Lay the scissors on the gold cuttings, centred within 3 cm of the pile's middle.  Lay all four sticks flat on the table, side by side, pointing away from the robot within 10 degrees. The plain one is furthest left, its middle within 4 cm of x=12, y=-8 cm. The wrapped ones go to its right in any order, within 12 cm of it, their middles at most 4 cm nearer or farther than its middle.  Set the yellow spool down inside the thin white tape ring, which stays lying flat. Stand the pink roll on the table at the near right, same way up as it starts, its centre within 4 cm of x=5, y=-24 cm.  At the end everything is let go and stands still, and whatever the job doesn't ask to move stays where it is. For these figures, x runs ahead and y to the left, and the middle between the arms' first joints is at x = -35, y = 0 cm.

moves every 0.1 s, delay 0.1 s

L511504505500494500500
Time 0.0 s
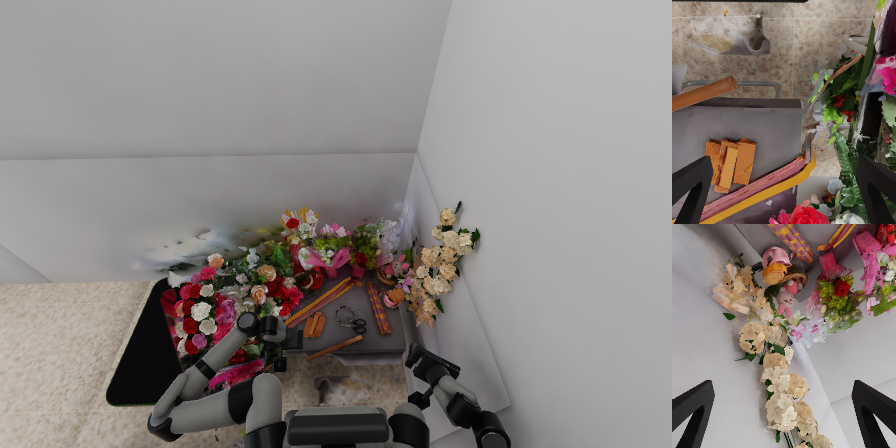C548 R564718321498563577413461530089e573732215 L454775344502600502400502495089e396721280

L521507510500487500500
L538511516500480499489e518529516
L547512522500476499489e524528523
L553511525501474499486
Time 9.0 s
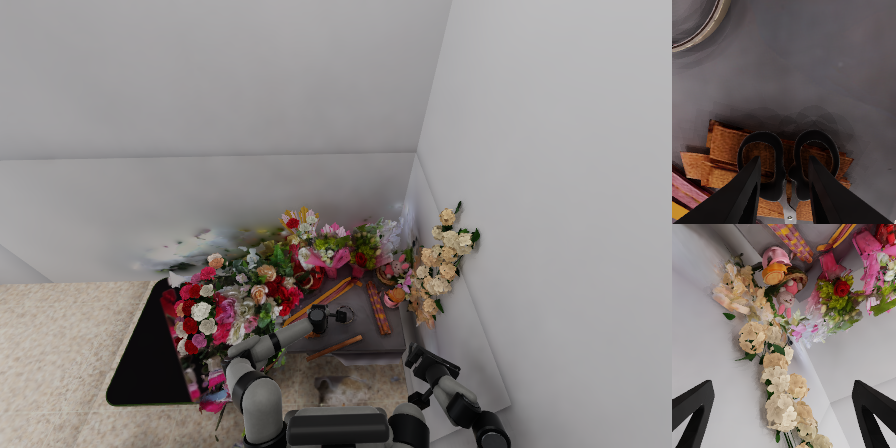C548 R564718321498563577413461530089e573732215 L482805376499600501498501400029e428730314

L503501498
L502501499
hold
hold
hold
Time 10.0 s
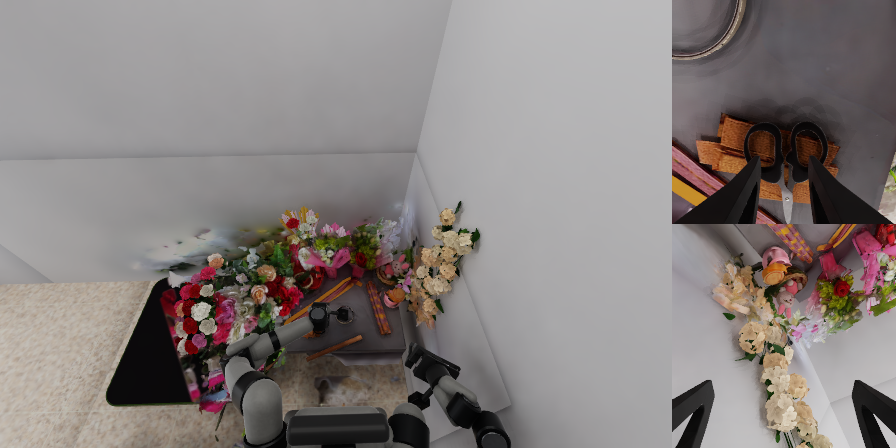C548 R564718321498563577413461530089e573732215 L484799376500600501498501400029e427728315

L528500472500483501507
L544507463499482500509
L551506463500481498507
L540504472501484499507
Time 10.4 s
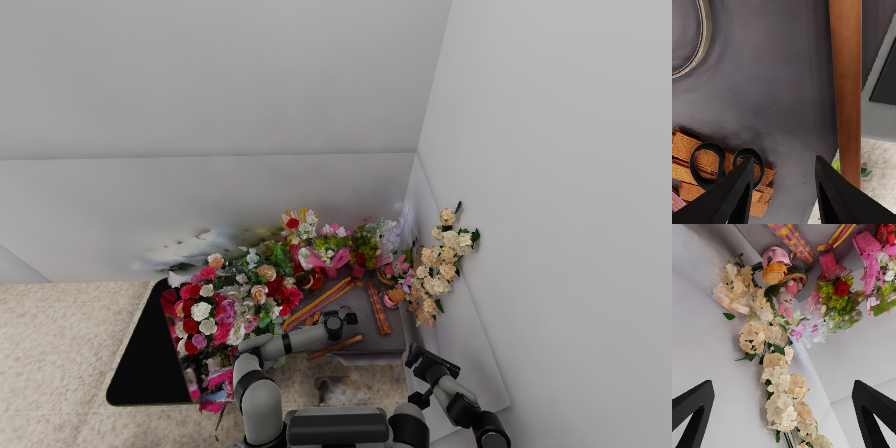C548 R564718321498563577413461530089e573732215 L496798364500600500523500403038e435729318

L526504477501485502500e526486516
L513497490502488503500e517487512
L512490494502491501500e513490509
L512488497501496500500e509493506
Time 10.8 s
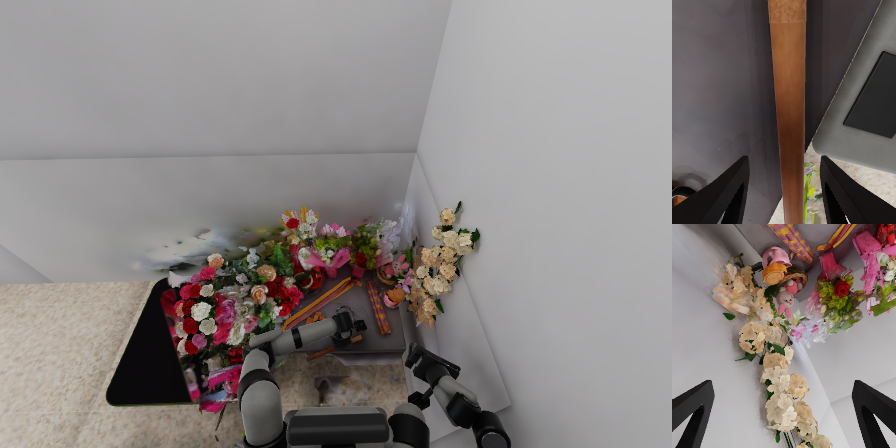C548 R564718321498563577413461530089e573732215 L503802357500600499535499406043e442729321

L504493504
L499498505
L498499503
L498499503
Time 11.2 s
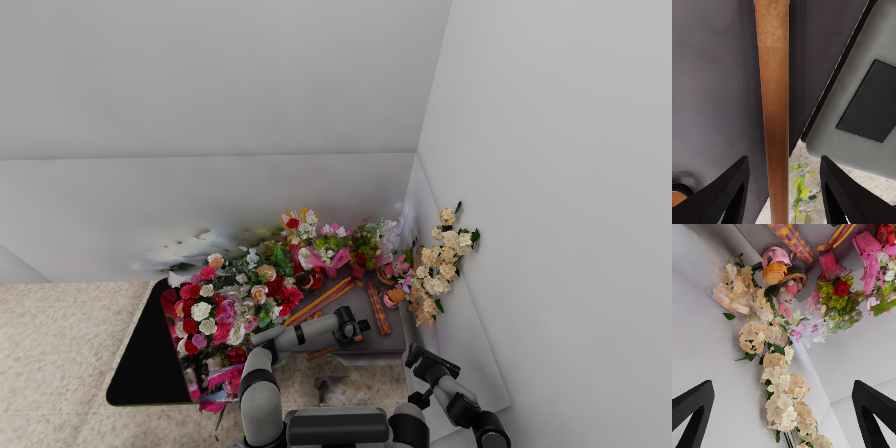C548 R564718321498563577413461530089e573732215 L506800356500600499538499407043e444728323

L499498503
L500499502
hold
hold
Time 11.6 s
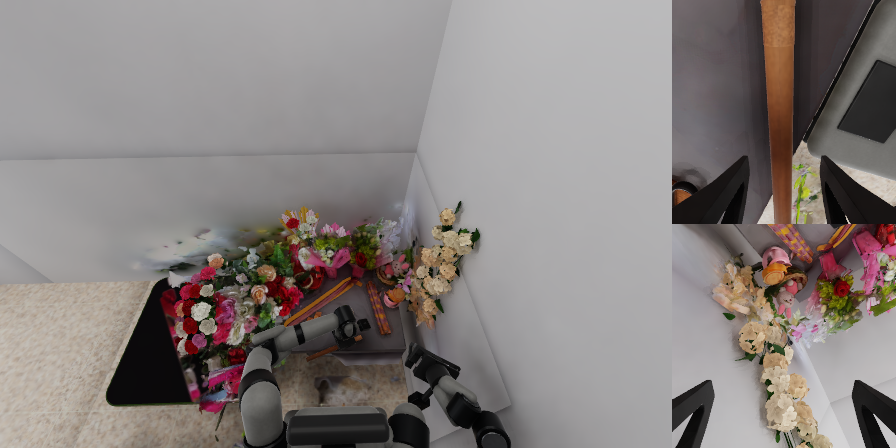C548 R564718321498563577413461530089e573732215 L506799356500600500538500407043e444728323

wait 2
L499510501
L499521502500499500500
L499523501
L503519498
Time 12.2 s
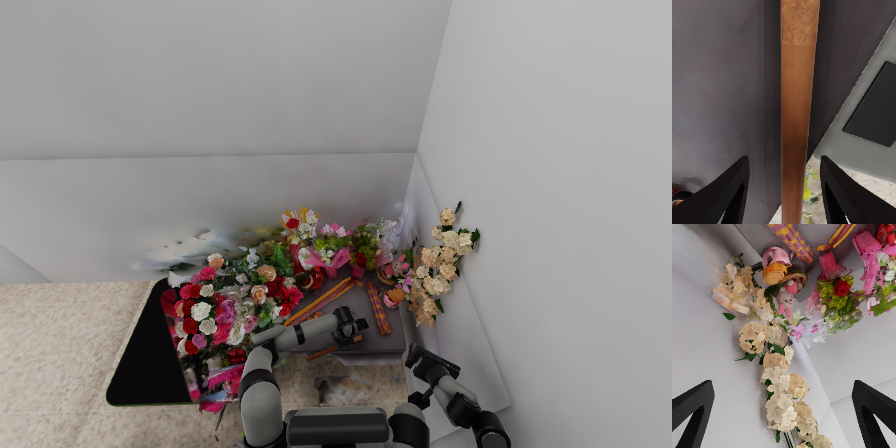C548 R564718321498563577413461530089e573732215 L504804358499600501540501408043e445728323

L504512495500501499460e503496502
L503505495499501499460e502495502
L501499499500500500472
L501499501500500500484
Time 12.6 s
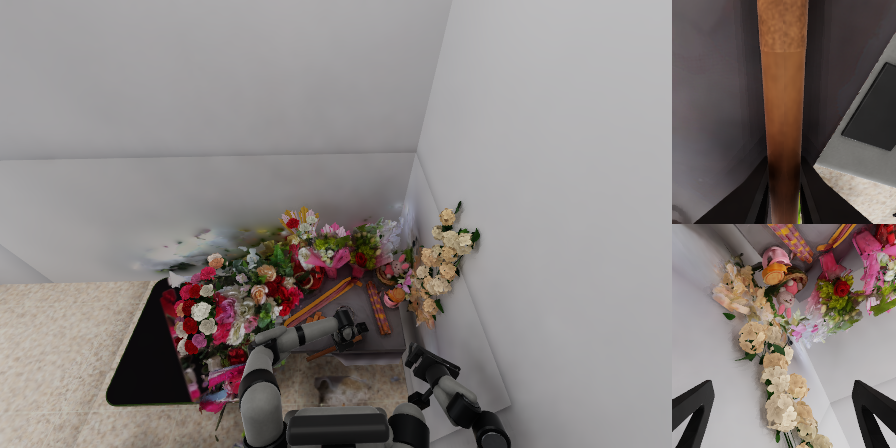C548 R564718321498563577413461530089e573732215 L505808357500600500539500408017e445727323

L501500499500500500484
L501500499501500500484
L503488499
L503477501
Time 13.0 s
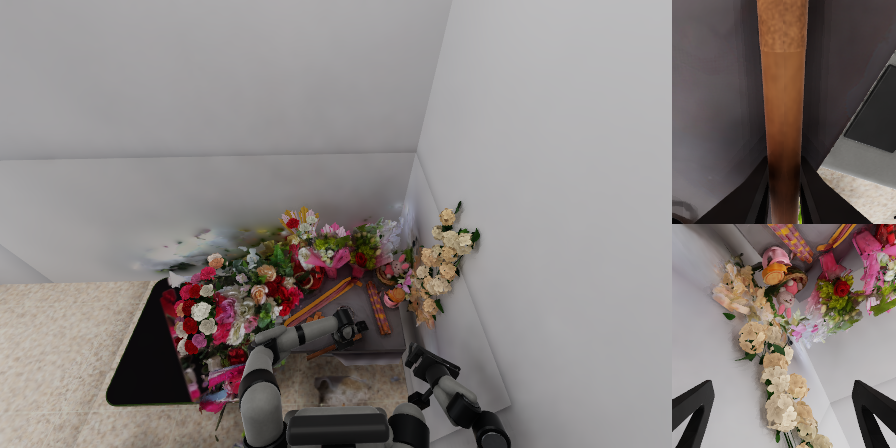C548 R564718321498563577413461530089e573732215 L505807358499600501539501408017e445727323

L505471504e500481507
L503471505e501477508
L501481507
L500494503
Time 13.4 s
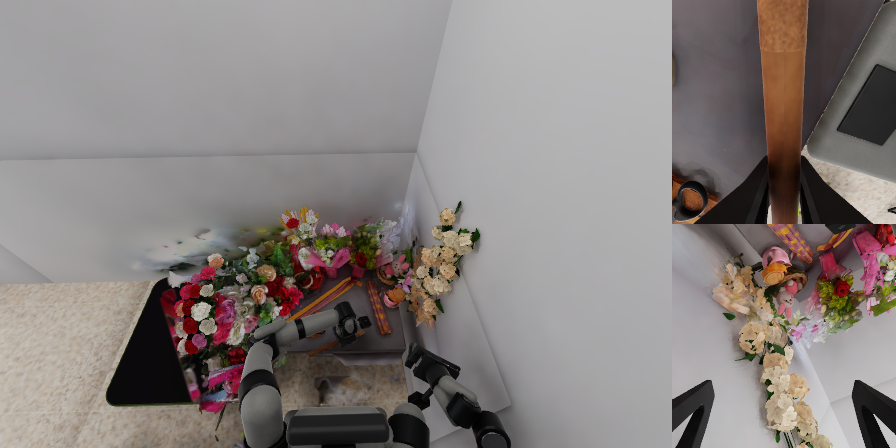C548 R564718321498563577413461530089e573732215 L507797359500600500539500408017e445722325

hold
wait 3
L502501501499509500490
L505500505499517500490
L506495515502525501490
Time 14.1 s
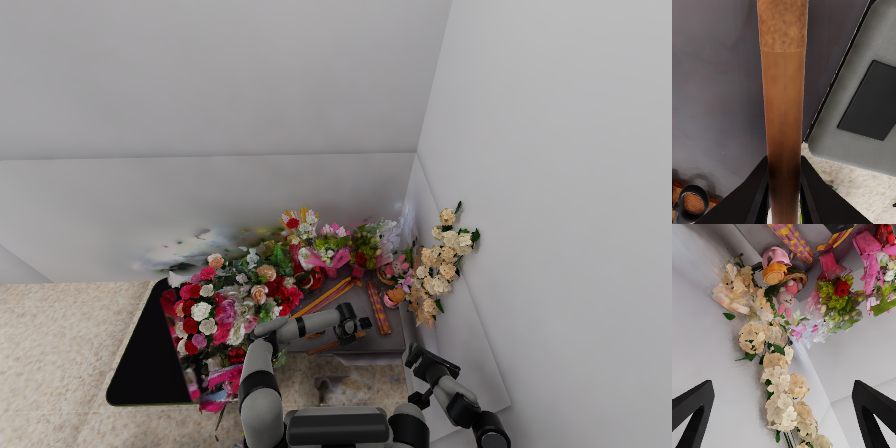C548 R564718321498563577413461530089e573732215 L507798357500600498531498405017e447716326

L511491521504530499490
L512493517503533500490
L511496515501533501490
L511496515502533500490
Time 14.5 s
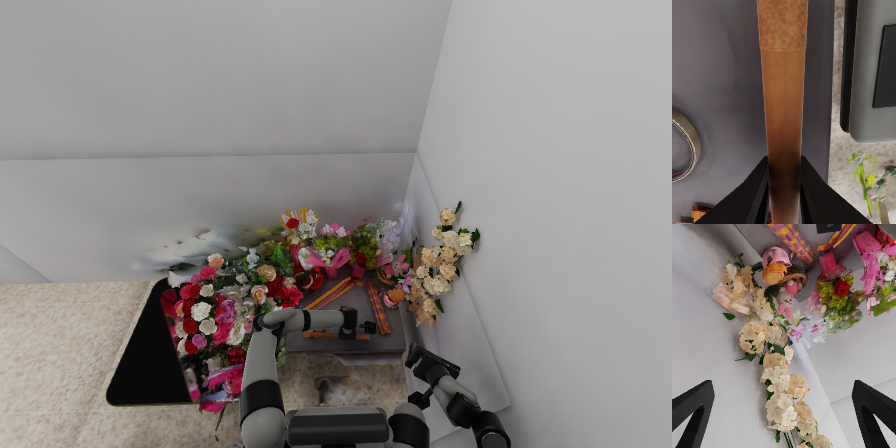C548 R564718321498563577413461530089e573732215 L511797363501600499489499401017e452699328

L511496514502533500490
L509497513501533501490
L509498514501532501490
L510498513501532501490
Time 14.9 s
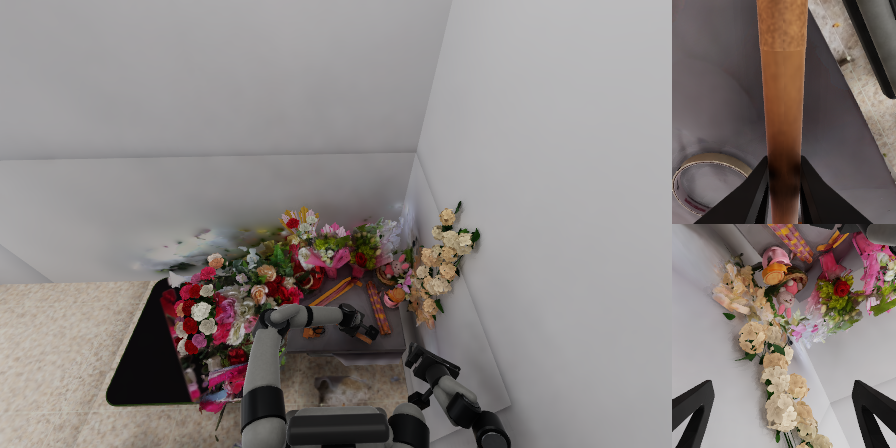C548 R564718321498563577413461530089e573732215 L515797367501600500449500414017e456694328

L509499511501533501490
L509499511500533501490e507507502
L509499511500533501490e509511502
L510503509500532500490
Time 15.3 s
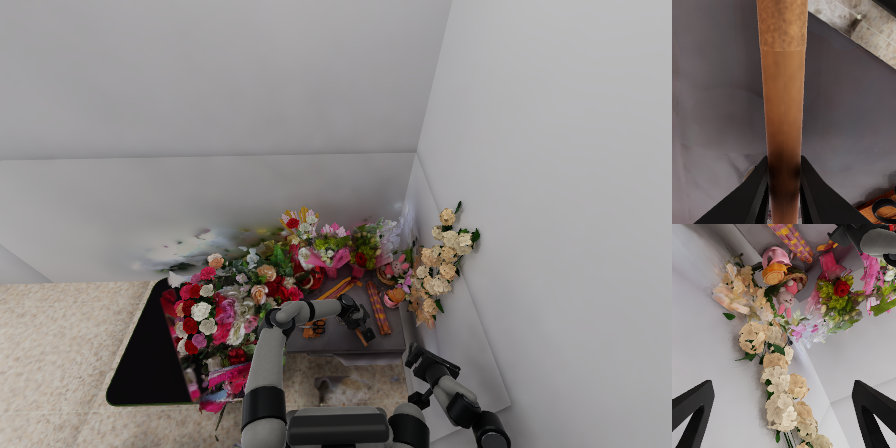C548 R564718321498563577413461530089e573732215 L519796374500600500412500453017e460694328

L509506505500532500490
L511508505500528500490
L512510506500524500490
L510519502499513499490
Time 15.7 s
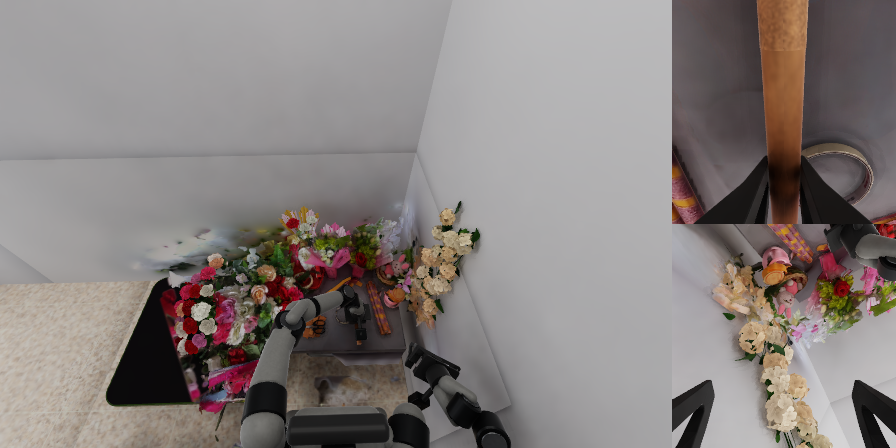C548 R564718321498563577413461530089e573732215 L521798378499600501400499494017e467699329

L508527498499504499490
L505525496
L504517496
L504507497499501499514
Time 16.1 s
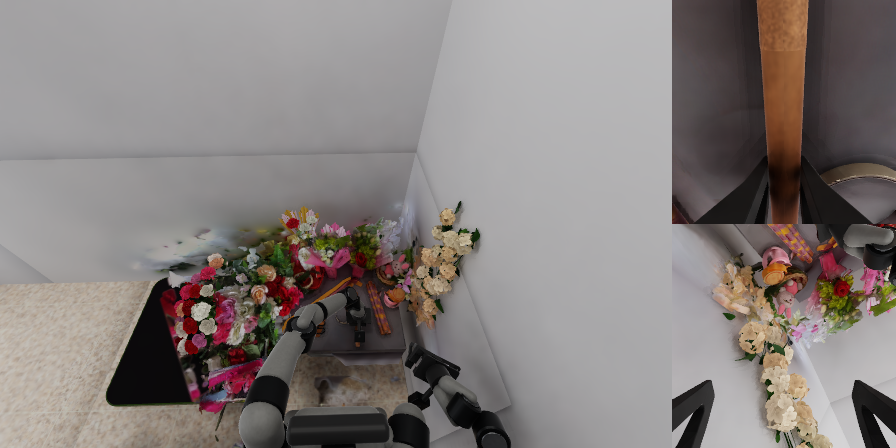C548 R564718321498563577413461530089e573732215 L523807379499600501400499501017e474706328

L501502498499501500514e496504501
L500500499500500500512e495503501
L498502498
L495502500
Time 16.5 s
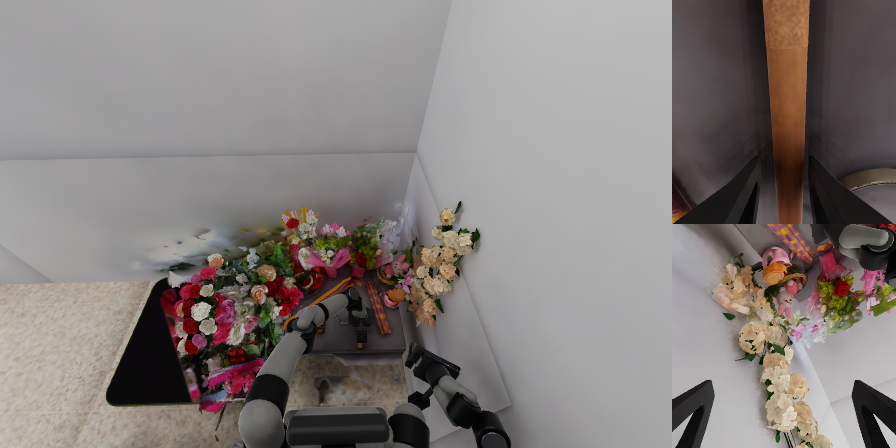C548 R564718321498563577413461530089e573732215 L525807378501600500400501502029e475708328

L497501501
hold
hold
hold
hold
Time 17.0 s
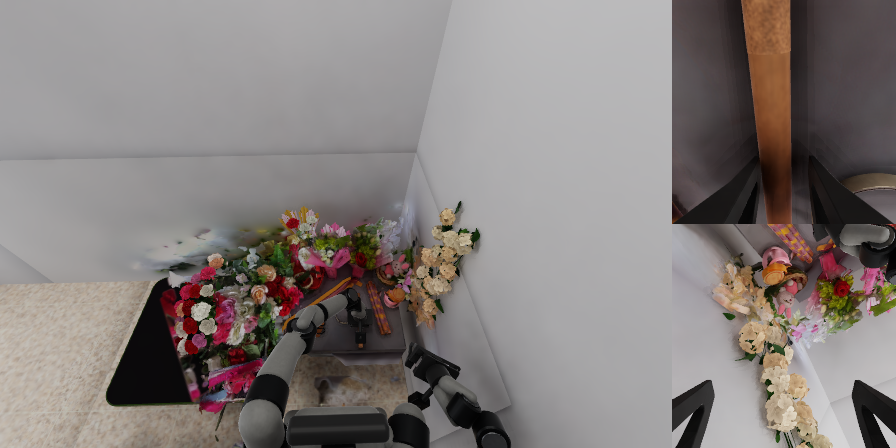C548 R564718321498563577413461530089e573732215 L524808378500600500400500502029e474708328

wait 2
L500489500
L499478500
L499472504
L499472507502499501500
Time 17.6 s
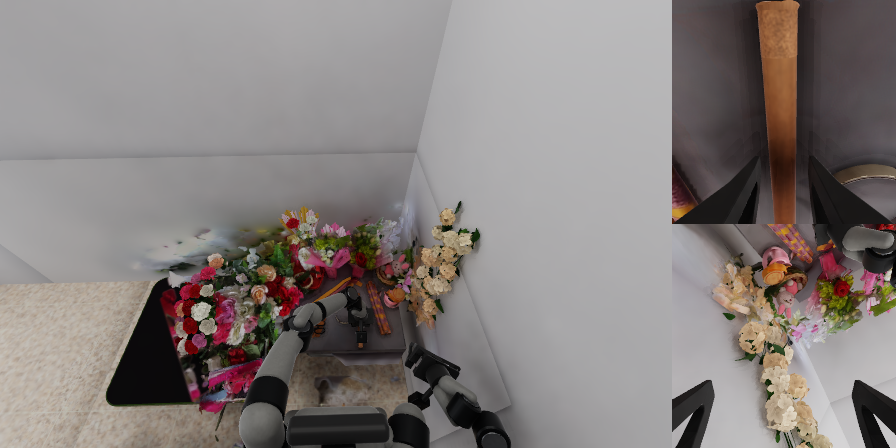C548 R564718321498563577413461530089e573732215 L525804377501600499400501502029e472706329

L517482513508495501500
L533491521515492502500
L548497522518491502507
L558497522518491501507e544516489
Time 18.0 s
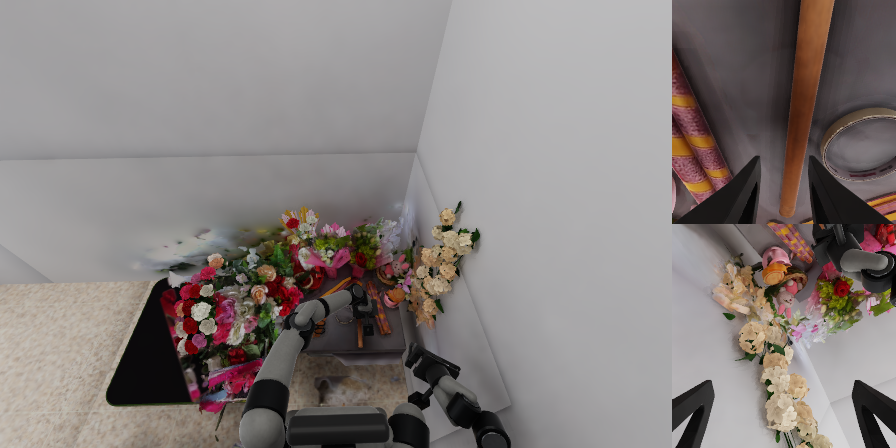C548 R564718321498563577413461530089e573732215 L528796385498599511400499492029e473701329

L548500516514492500506e541517488
L537502508510494500500
L520502501505498500500
L510501497
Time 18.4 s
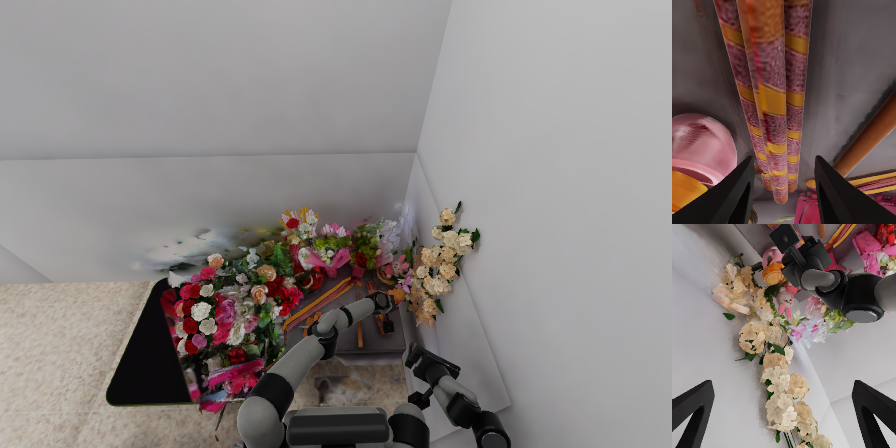C548 R564718321498563577413461530089e573732215 L546796394493594534402500480037e490706324

L504500497
hold
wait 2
L499510499499499500500
L497519499499498500500
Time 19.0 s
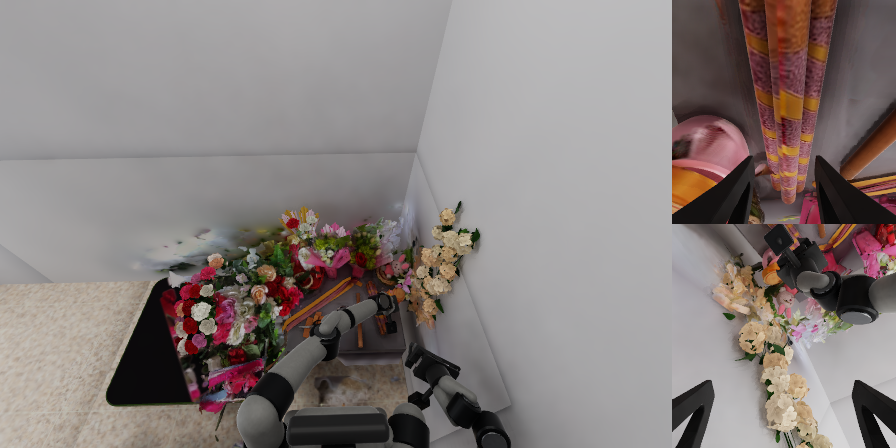C548 R564718321498563577413461530089e573732215 L548796394493594534402500480037e492707324

L498523497
L506519494e497518502
L508510494499502499463e493514503
L503506494499501500463
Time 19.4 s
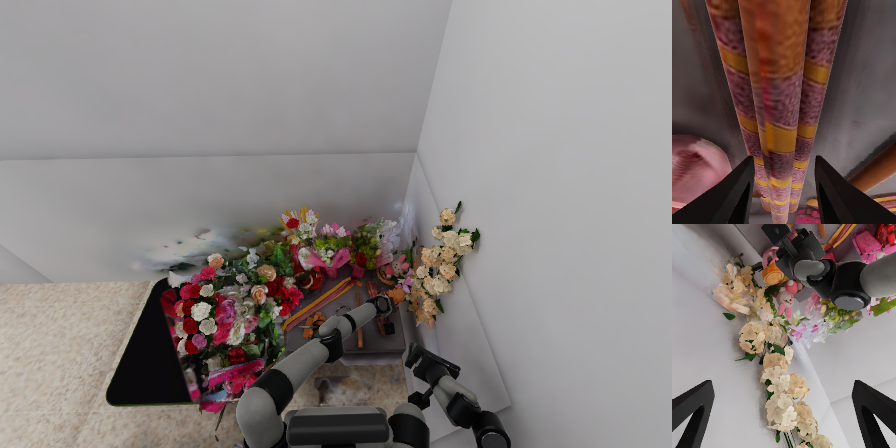C548 R564718321498563577413461530089e573732215 L548803394493594534402501478030e494711323

L497503498500500501478
L497501500500500501484
L499500500500500500484
L499500501500500500484
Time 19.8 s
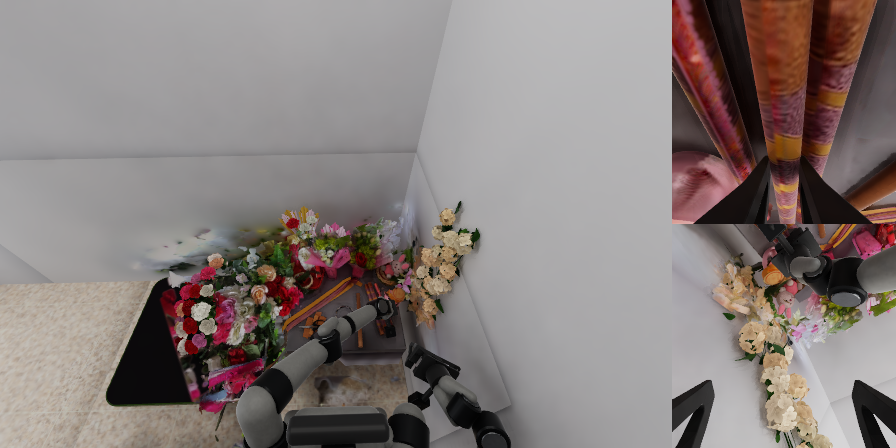C548 R564718321498563577413461530089e573732215 L548804393493594533402501479017e493713323

L498491500
L497483498
L496476501
L494477503
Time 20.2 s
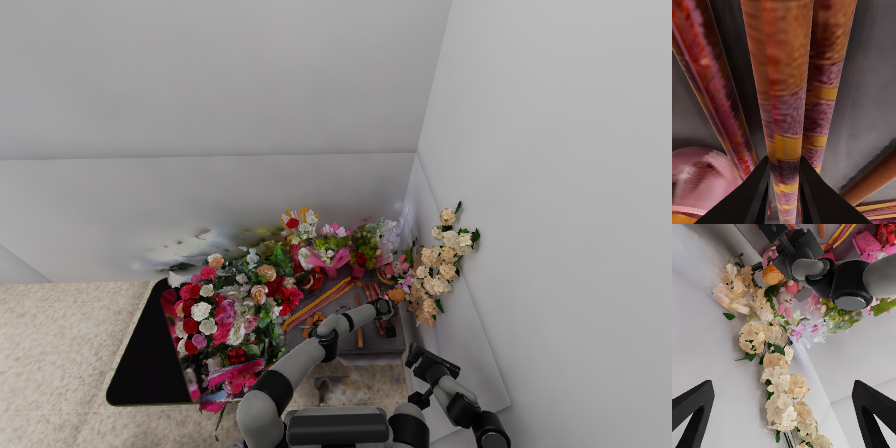C548 R564718321498563577413461530089e573732215 L548800391494594533402501479017e490710324

L493488504e485498507
L495496503e492503504
L497501501
L499503498
